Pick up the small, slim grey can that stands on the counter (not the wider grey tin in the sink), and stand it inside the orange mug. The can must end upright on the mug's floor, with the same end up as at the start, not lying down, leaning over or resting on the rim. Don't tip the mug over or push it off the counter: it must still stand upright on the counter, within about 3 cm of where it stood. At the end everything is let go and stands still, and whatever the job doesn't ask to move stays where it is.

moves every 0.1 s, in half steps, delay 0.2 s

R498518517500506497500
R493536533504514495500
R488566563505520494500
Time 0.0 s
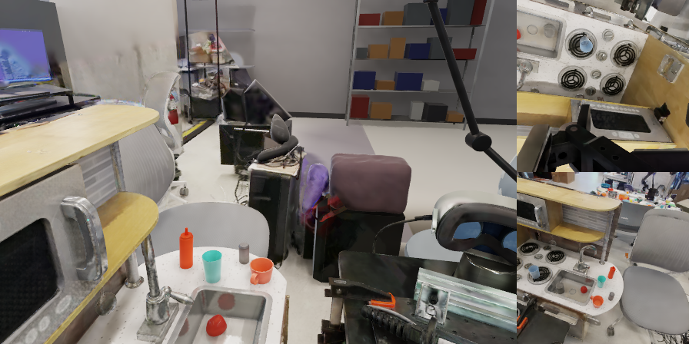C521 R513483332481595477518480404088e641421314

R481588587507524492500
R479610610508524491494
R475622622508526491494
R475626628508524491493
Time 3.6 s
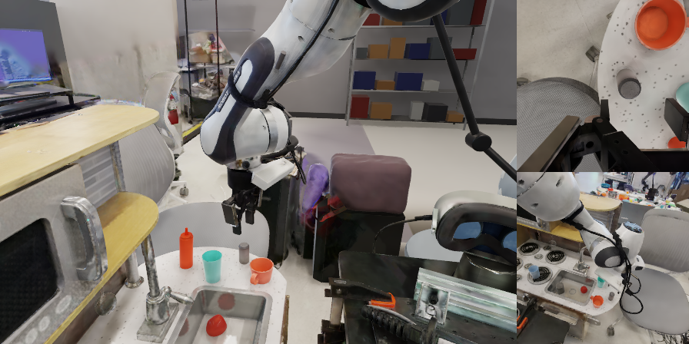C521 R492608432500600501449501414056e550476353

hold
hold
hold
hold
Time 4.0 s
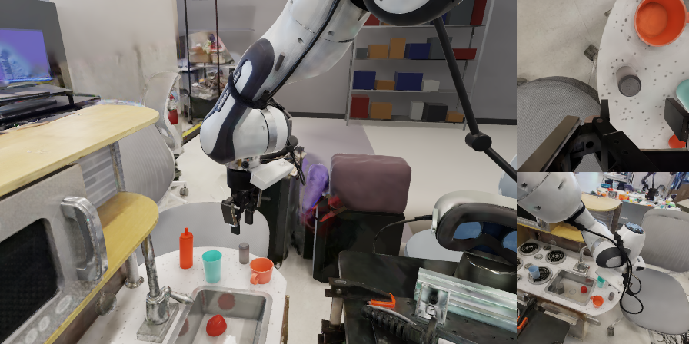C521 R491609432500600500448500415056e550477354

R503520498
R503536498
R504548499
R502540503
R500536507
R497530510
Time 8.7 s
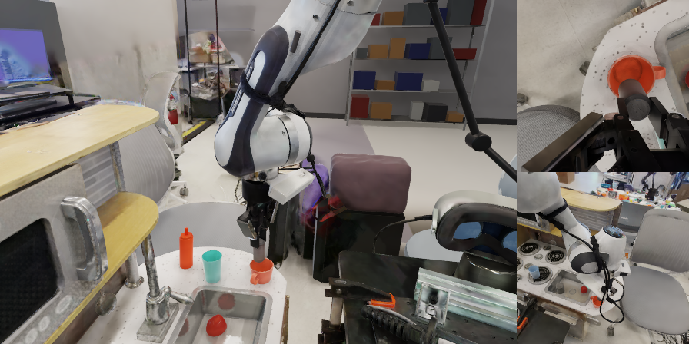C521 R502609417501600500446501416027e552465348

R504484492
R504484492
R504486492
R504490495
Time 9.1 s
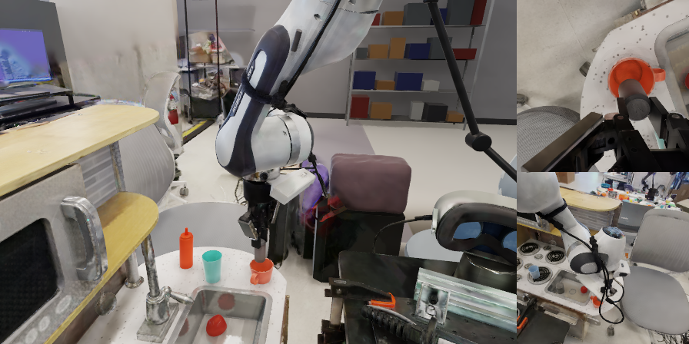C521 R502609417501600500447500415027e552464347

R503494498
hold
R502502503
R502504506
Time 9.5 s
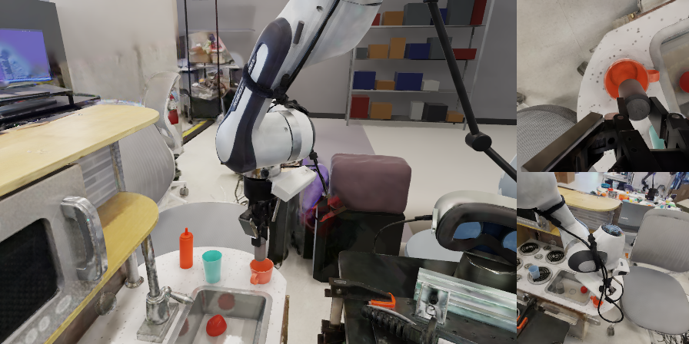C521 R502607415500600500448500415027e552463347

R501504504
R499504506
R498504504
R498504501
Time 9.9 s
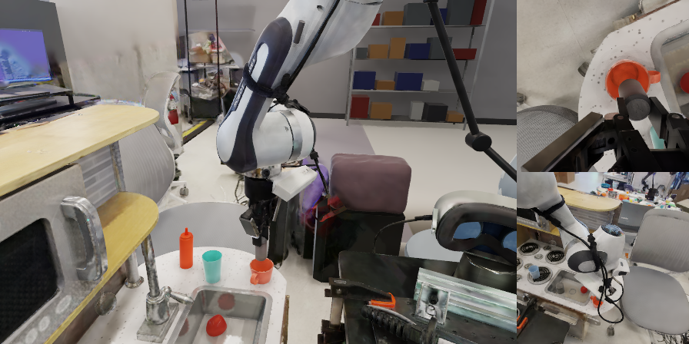C521 R503607416501600500448500415027e552463347

R498504501
R498504501
R500504503
R500504503
R498526504
R498542504
R495552504
R491544505
R485540504
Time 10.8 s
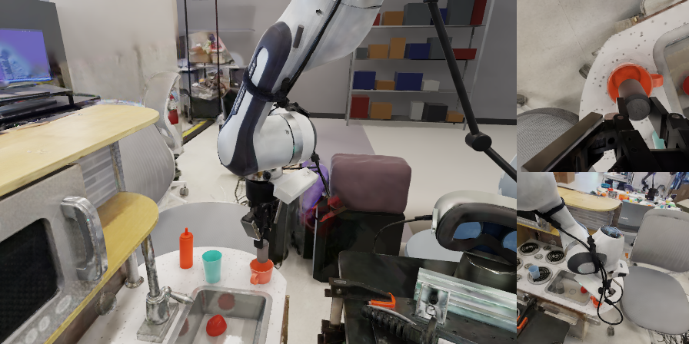C521 R504610416502600500448501415027e552464347

R484534502
R484530502
R484528502
R486528501
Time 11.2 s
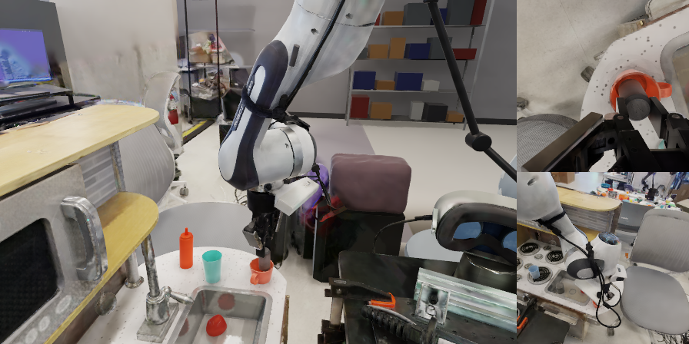C521 R505615415503600501448502415027e550468347

R487526503496500505490
R487526503496500505490
R485522504496500505490
R485516504498500507490
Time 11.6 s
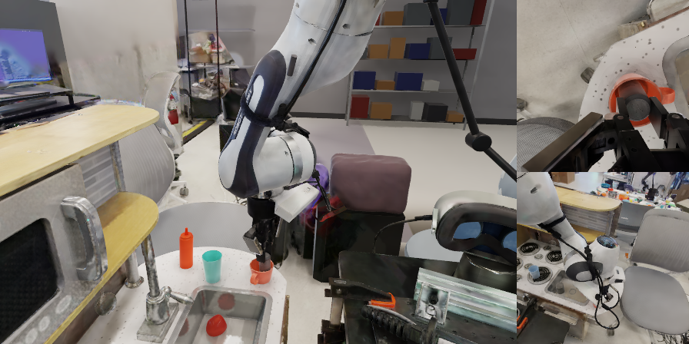C521 R505618415503600501448502415027e549470348

R484512505498500507490
R484508505496500505490
R485506504
R485506504
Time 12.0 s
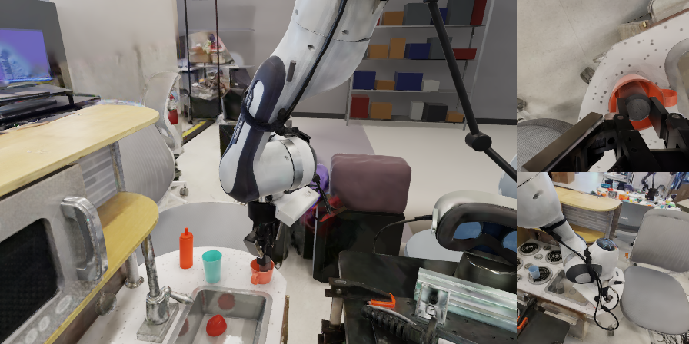C521 R505620415502600501448502415027e549471348

R485506504
R488506501
R492504503
R497502500
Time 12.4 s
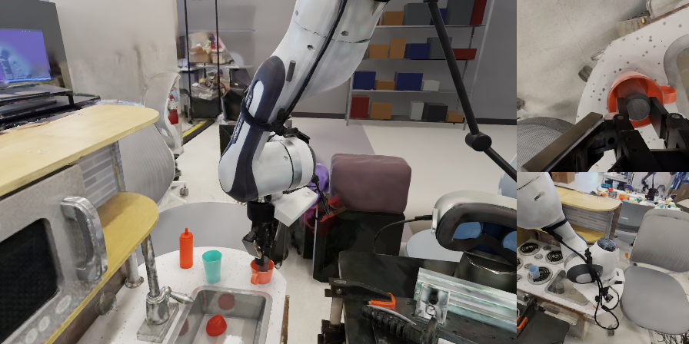C521 R504620415501600501448501415027e549472349

hold
R499500496
R502498496
R503498498
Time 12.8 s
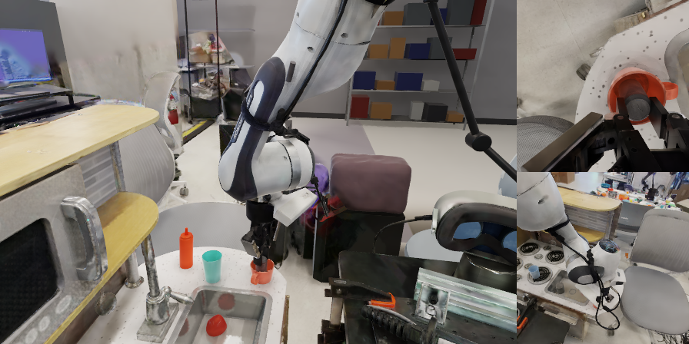C521 R503621416500600500448500415027e550472351

R503498498
R503498498
R504498499
R504498499
hold
R503498500502500499529
R503498500502500499529
R503498500502500499529
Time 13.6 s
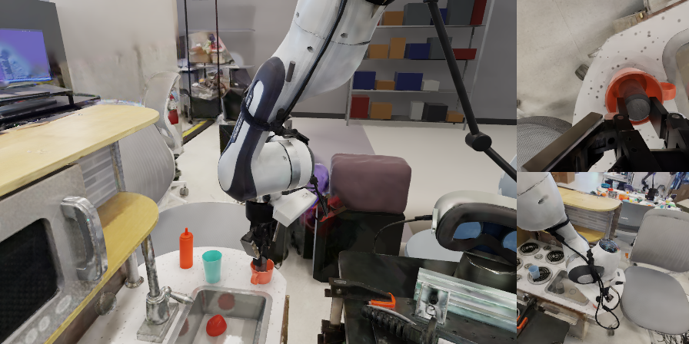C521 R503621415500600500448499415027e550472351

R503498500502500499521
R503482500502500499540
R503466500502500499533
R505440496500502500532
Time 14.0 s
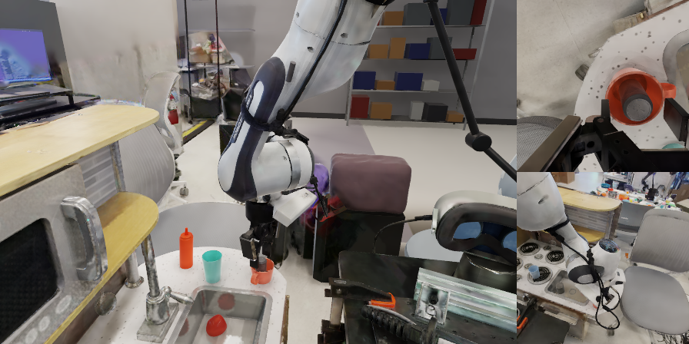C521 R503621416500600500449500414056e550472350

R505416491500502500524
R517388479500502500514
R528372468
R530398464
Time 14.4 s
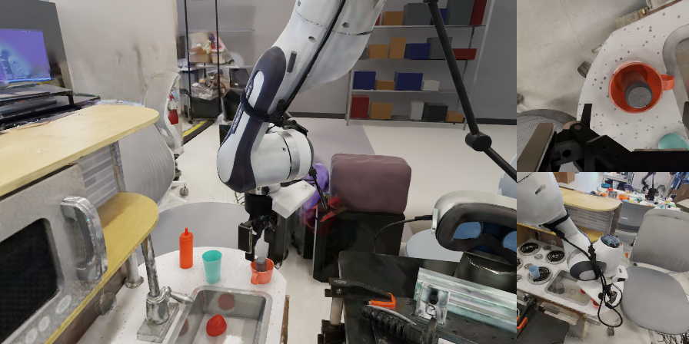C521 R502615417500600501449501414086e551469349

R527432466
R524464472
R520486480
R516494485
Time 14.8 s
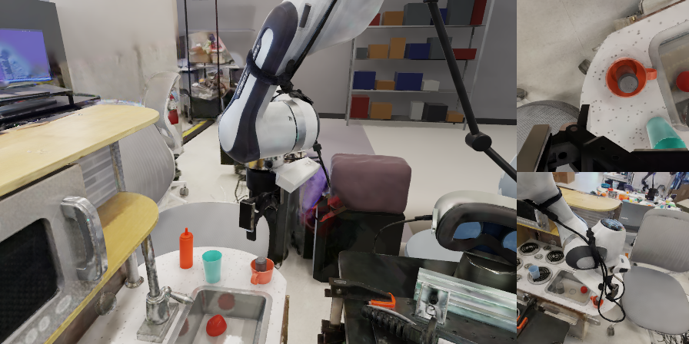C521 R504601415500600500450500414088e554458345

R511494489
R504490492
R500490497
R497492500
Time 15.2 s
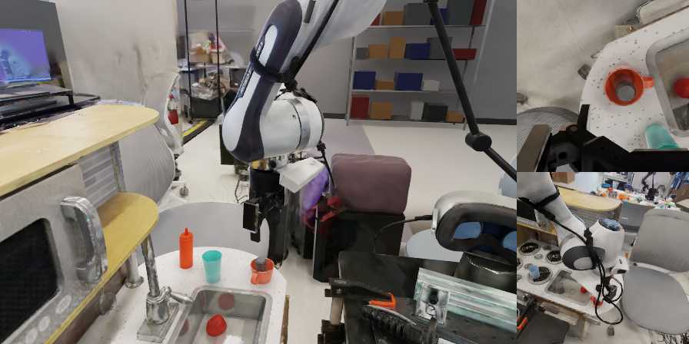C521 R506602413501600500449500414088e555456344

R500496503
hold
R501504504
R500504503
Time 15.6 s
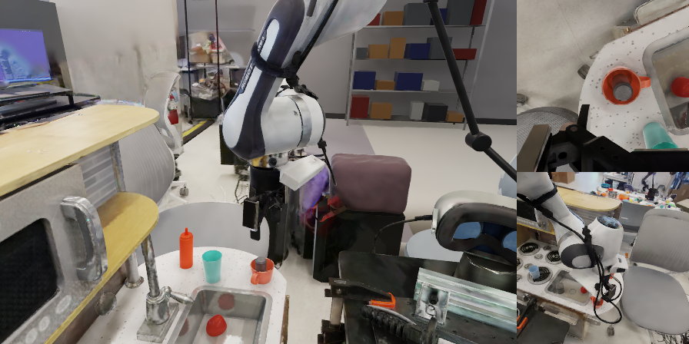C521 R506600413500600500448500415088e555455344

R497504502
R497504502
R497504502
R498504501
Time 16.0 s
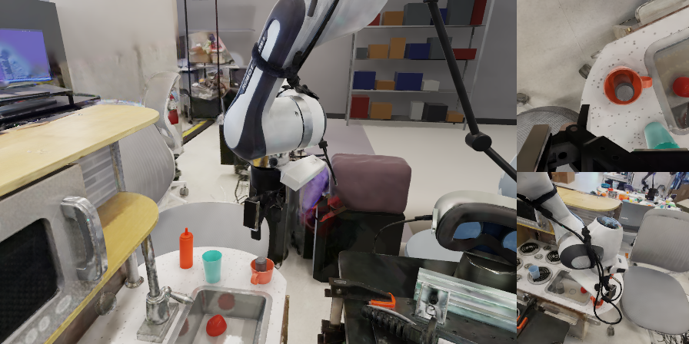C521 R506600413500600500448501415088e555455344

R498504501
R498504501
R498504501
R498504501
R498504501
R498504501
R498504501
R496502501
R496502501
R496500501
R496500501
R496500501
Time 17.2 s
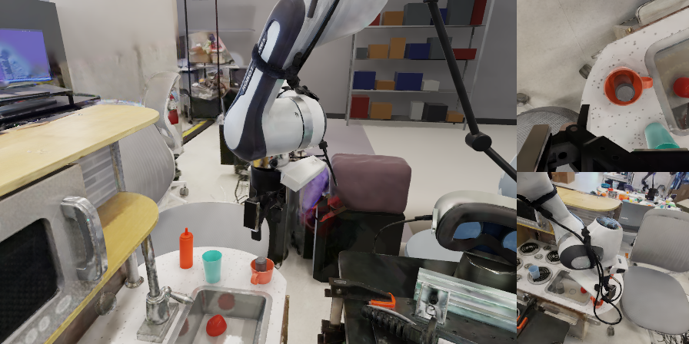C521 R506600413500600501448501415088e555455344

done
